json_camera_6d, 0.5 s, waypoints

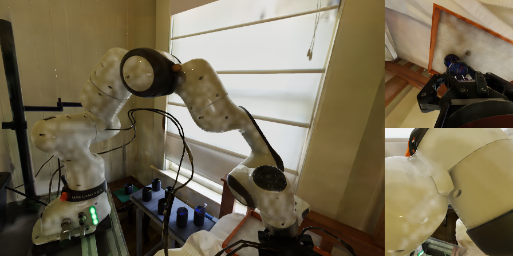R 301 399 494, 37 84 40, -89 19 42, 60. Camera 556, 7 -97 -22
{"arm": {"position": [0.301, 0.399, 0.494], "rotation": [-0.276, 0.514, -0.812, -0.886, 0.192, 0.422], "gripper": 0.060}}

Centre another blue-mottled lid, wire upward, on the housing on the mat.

{"arm": {"position": [0.210, 0.331, 0.555], "rotation": [-0.423, 0.444, -0.790, -0.870, 0.046, 0.492], "gripper": 0.020}}
